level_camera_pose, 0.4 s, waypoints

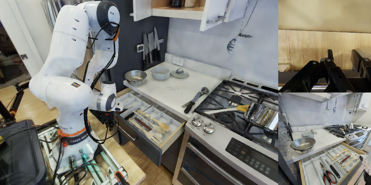R -221 725 617, -11 99 -11, -69 0 72, 37. Camera 637, -1 58 82, 100 2 0
R445681404489599489431500572037

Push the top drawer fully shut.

R448683406492599492431500572037
